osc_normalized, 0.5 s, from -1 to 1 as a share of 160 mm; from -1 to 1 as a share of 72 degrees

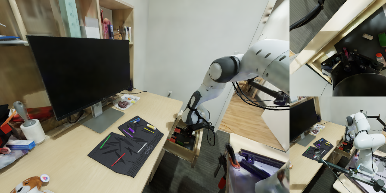R 348 -457 -188, -8 -9 -99, 57 81 -12, 13. Camera 277 390 526, 49 -75 -45, -82 -57 6

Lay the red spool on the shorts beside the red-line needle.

[0.020, 0.297, 0.540, 0.020, -0.018, 0.001, 0.99]
